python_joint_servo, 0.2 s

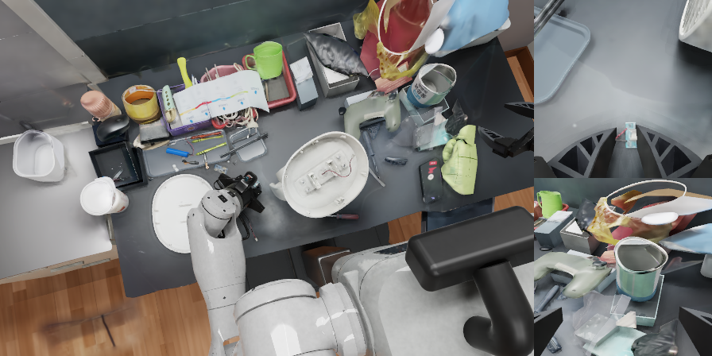R joints 4 50 -30 -122 51 8 35, 256 -402 229, 74 33 -58, 40 -92 -2, 89. L joints 115 -69 -94 -108 27 27 -61, 293 188 11, 32 -44 -84, -81 -59 0, 25. Camera 123 194 1009, 18 -5 -98, -26 -97 0
right.servo_j([0.072, 0.881, -0.530, -2.128, 0.882, 0.146, 0.603])
right.gripper.move(0.089)
left.servo_j([1.999, -1.211, -1.640, -1.892, 0.468, 0.470, -1.062])
left.gripper.move(0.025)

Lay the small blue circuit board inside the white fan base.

left.servo_j([1.999, -1.211, -1.640, -1.892, 0.468, 0.470, -1.064])
left.gripper.move(0.000)
